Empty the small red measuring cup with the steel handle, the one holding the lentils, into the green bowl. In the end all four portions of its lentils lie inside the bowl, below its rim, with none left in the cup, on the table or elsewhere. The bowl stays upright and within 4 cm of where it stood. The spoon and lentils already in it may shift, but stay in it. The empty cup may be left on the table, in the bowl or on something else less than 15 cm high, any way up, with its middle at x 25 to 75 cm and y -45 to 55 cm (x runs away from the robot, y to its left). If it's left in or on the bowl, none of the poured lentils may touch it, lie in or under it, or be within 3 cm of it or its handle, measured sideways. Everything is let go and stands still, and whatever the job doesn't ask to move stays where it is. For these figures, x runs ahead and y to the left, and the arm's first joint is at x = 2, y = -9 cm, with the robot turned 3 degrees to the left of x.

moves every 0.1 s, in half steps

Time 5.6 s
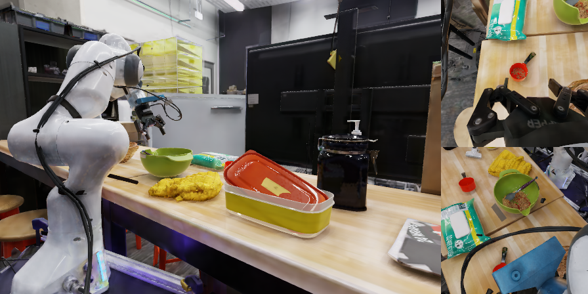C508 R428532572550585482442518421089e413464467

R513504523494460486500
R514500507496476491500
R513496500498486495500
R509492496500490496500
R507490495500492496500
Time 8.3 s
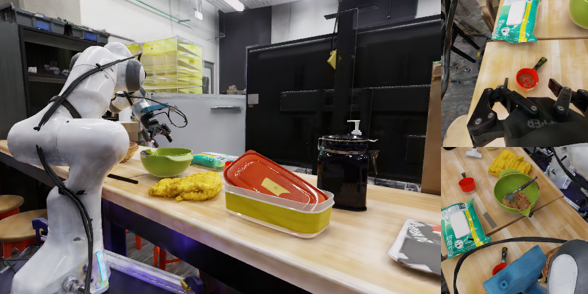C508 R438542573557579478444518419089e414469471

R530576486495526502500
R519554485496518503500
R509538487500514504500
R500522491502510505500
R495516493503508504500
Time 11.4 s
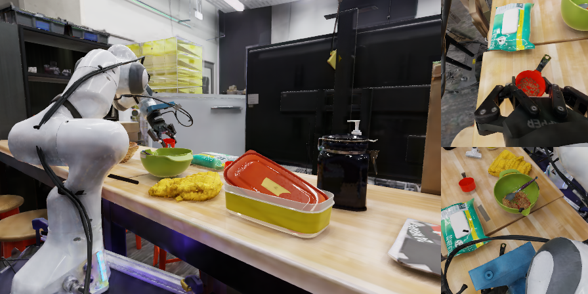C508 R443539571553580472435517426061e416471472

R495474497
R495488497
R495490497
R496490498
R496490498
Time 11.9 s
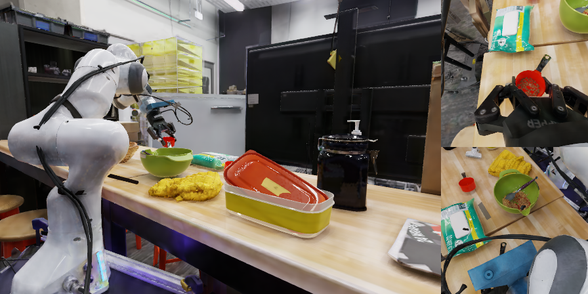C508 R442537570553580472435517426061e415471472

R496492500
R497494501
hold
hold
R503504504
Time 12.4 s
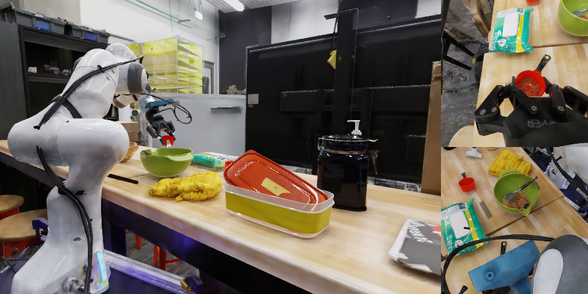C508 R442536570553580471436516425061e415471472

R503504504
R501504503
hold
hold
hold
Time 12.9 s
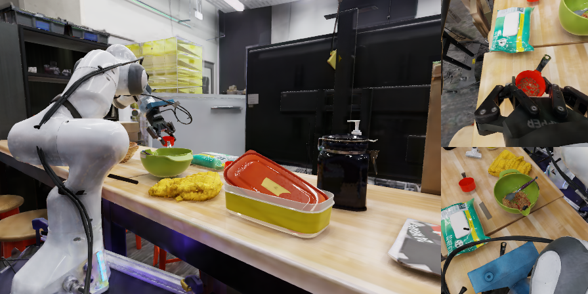C508 R442536570553579471436516425061e415471472

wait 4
R501496489501500503490
R501492480499500506490
R500480453500500513490
R502468427499500520490
R504450389498502530490
R502436361500500538490
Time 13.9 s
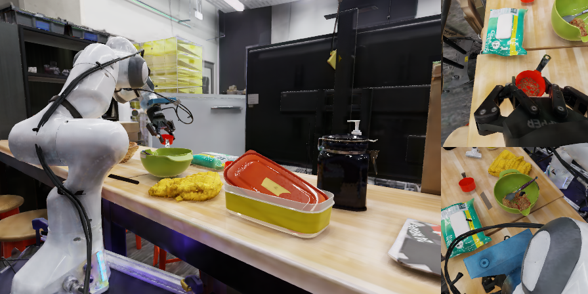C508 R441533563544584468433507426061e417464466

R501434338501500546490
R501436320504500549490
R500450310504500552490
R498464305505502555490
R497478307507502560490
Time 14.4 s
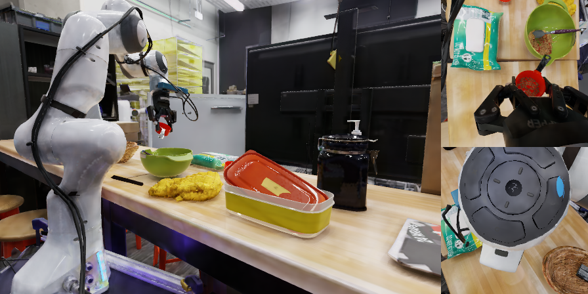C508 R442520536511593466433482428061e424444442

R497488311508502563490
R500494322512504567490
R501496334513506570490
R501498352516508574490
R498498366517508576490
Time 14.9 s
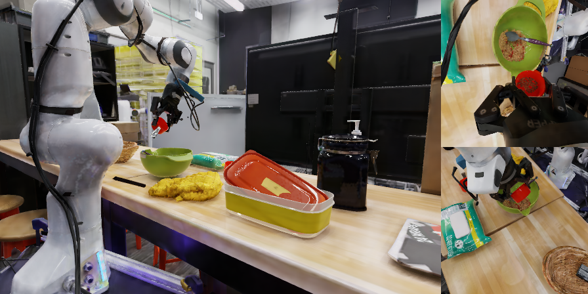C508 R444516509466590471446457428061e424436421

R496502390517508579490
R496504412517508579490
R497506437518508577490
R497508458518508573490
R500510475518508570490
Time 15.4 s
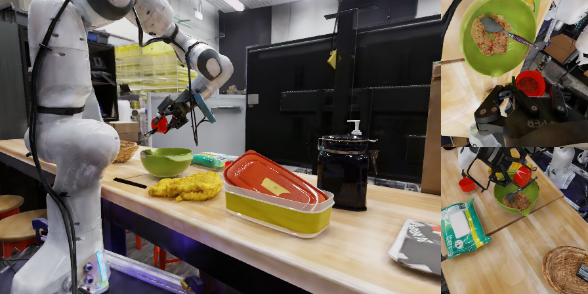C508 R445514496425564484468444424061e429436417

R501512485518506566490
R503514490517506563490
R504514493518506561490
R505512494517506558490
R508510493518506557490
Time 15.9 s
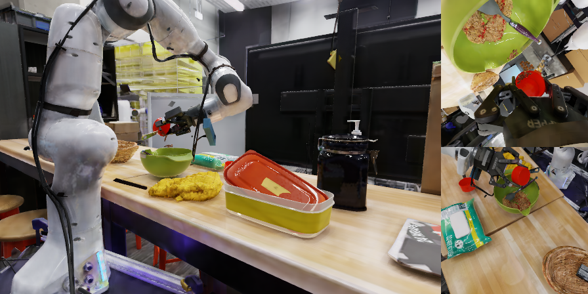C508 R446516494405531493488445417061e439440426

R510508494517506549490
R512506495515504544490
R509504496510502532490
R506502497506502523490
R502500496502500513490
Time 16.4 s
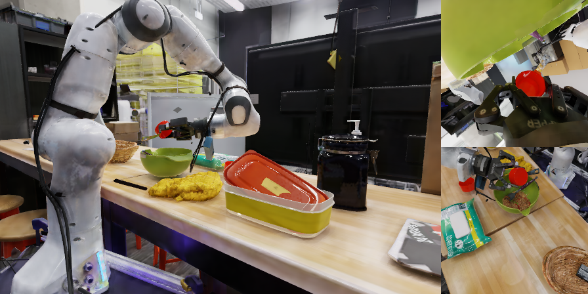C508 R447517494400508497498451413061e447446433

R500496496501500507490
R498494495
R498494495
R499496493
R498498495
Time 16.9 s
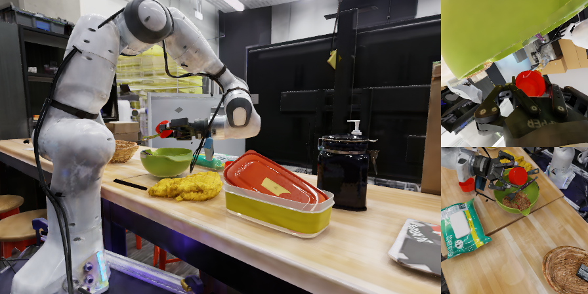C508 R448517494400507497499452412061e448446434

R498500495
R496500495
R495502497
R495502497
R495502497
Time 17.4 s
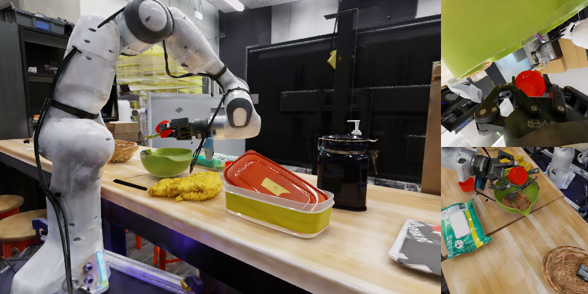C508 R448516494400506497499452412061e448446433

R497502496
hold
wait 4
R498500499498500490490
R496498500495498484490
R492498503489496465490
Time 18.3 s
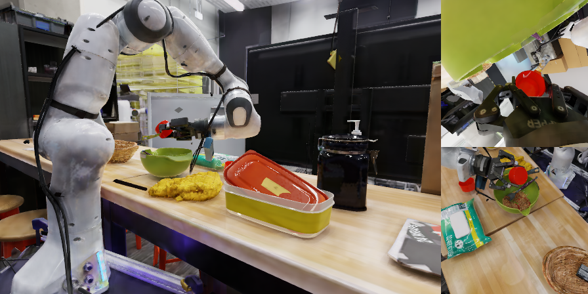C508 R448517493400508497498449414061e446445432

R487496504482494448490
R478494507475492426490
R474490507473490409490
R471490512472490398490
R471492517474490394490
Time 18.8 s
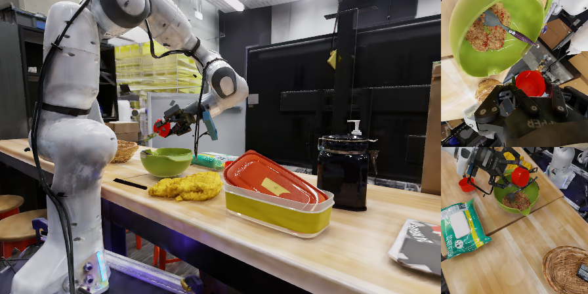C508 R446516495416552486477441423061e434439423

R474500532477492393490
R479508545479492394490
R484518573484492397490
R488524597486492400490
R494528628490492407490
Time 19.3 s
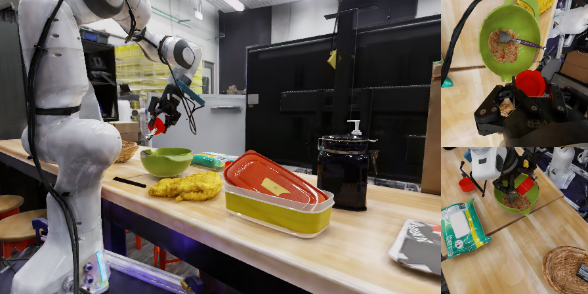C508 R442517505468591473445459428061e421435415

R498528650492494412490
R504532674492494419490
R507536691494494425490
R508548701495496432490
R507558707497496437490
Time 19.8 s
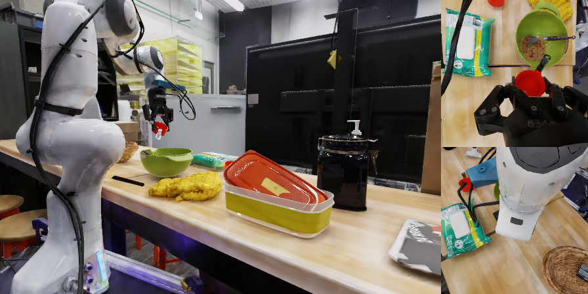C508 R441521531520594471434491426061e421440433

R504572705497498444490
R503580698497500449490
R502590674495500457490
R500598656497502462490
R501602620496502473490
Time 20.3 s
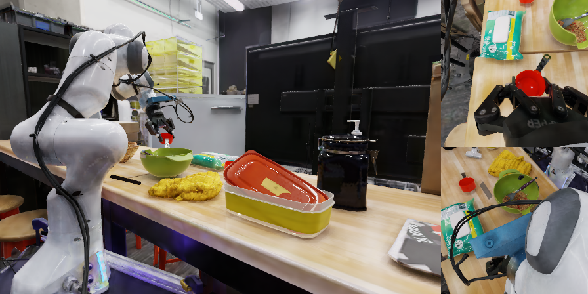C508 R442534561547584473436512425061e419458461

R499602592497502480490
R499592558496502487490
R499580536496502491490
R498560521497500494490
R496546516
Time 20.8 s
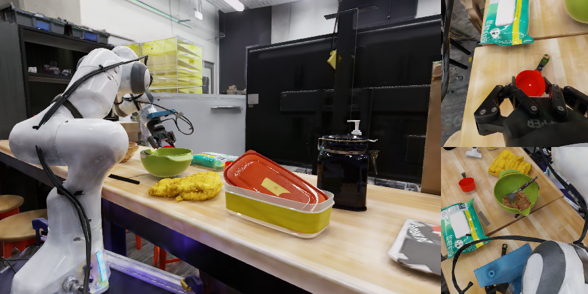C508 R443549568552581471435515426061e418470472

R494532515
R494526515
R495522513
R495520513
R495520513
R495520513
R495520513
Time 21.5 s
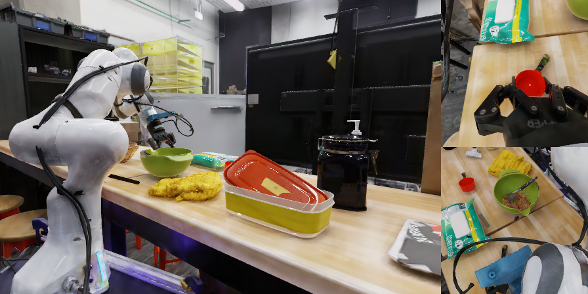C508 R442550569552580471435516426061e417471472

R496518512
R497514510
R499506506
hold
hold
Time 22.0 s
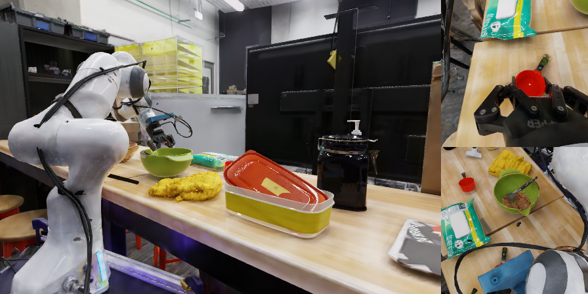C508 R442552571554579472436517425061e416474474

hold
R502500496
R500500496
R500500496
R500500496
R500500496
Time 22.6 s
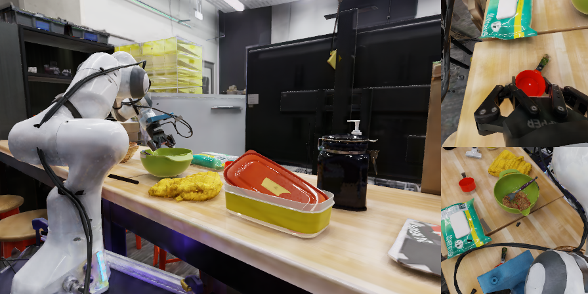C508 R442552571554579472436517425061e416474474

R500500496
R500500496
R500500496
R497500496
R497500496499500502528
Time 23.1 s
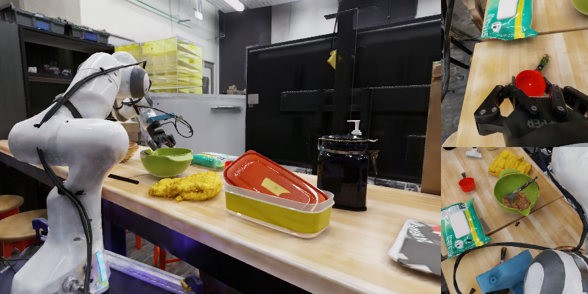C508 R442552571554579472436516425061e416474474

R496500495499500502528
R496500495499500502528
R496500495499502502521
R492490498499502502512
R488480498
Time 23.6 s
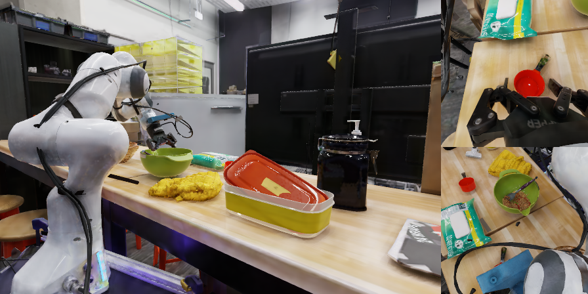C508 R442552570553579471436515425089e416473474

R479454498
R471430496
R464396486
R458374476
R463360458
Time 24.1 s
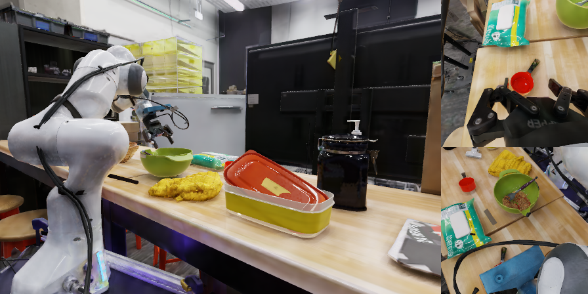C508 R437539568553580470435515425089e414470472

R468358445
R478372439
R487392434
R494424443
R498448452
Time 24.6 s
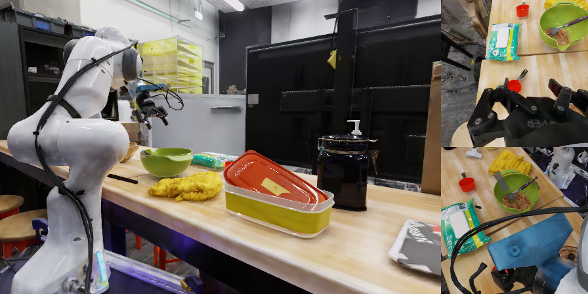C508 R433518560552580471435515425089e413460464

R501474467
R502490479
R503498486
R501500489
R502498492
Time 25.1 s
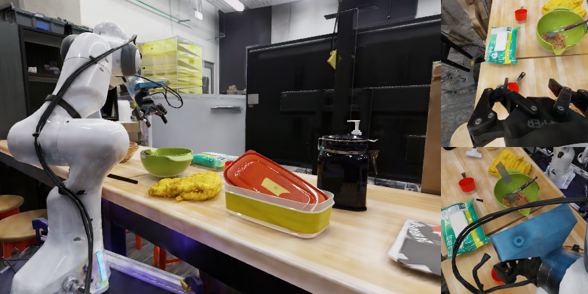C508 R433516557552580470435514425089e413458461

R501494494
R503494495
R502494496
R501496498
hold
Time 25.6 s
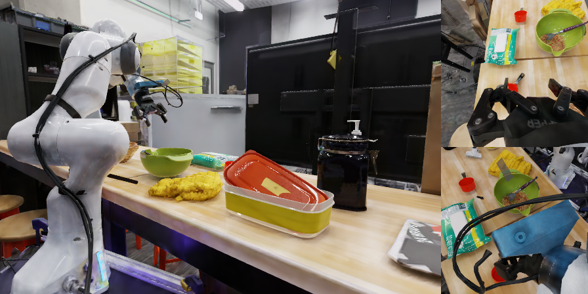C508 R433515556553580470436515425089e413457460

hold
R500504504
R499504506
R498502504
R498502504
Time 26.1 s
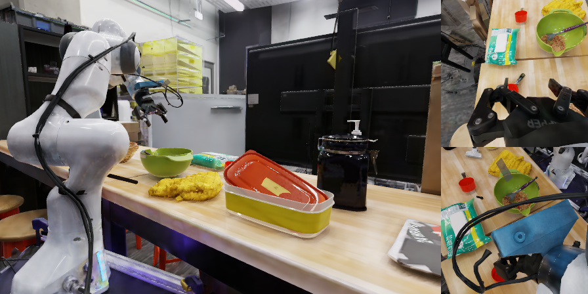C508 R433515556553580471436515425089e413456460

hold
hold
hold
hold
hold
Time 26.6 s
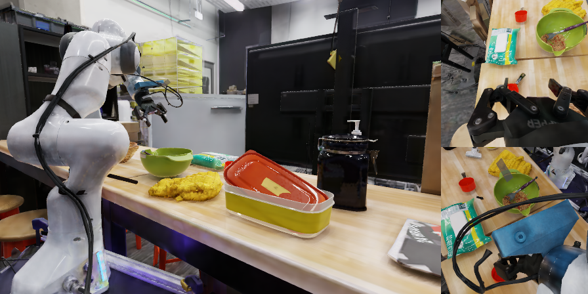C508 R433515556553580471436515425089e413456460

hold
hold
hold
hold
hold
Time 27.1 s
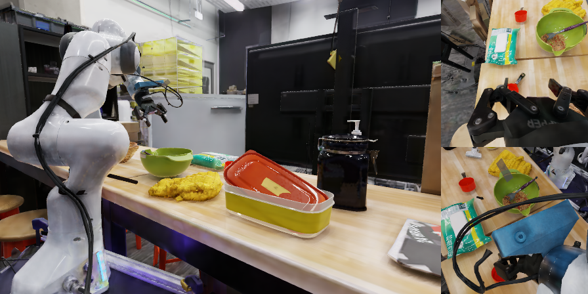C508 R433515556553580471436515425089e413456460

hold
hold
hold
hold
hold
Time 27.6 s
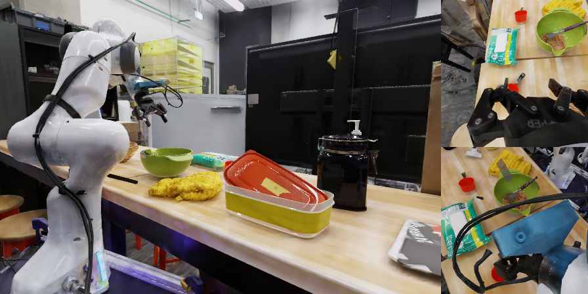C508 R433515556553580471436515425089e413456460

done
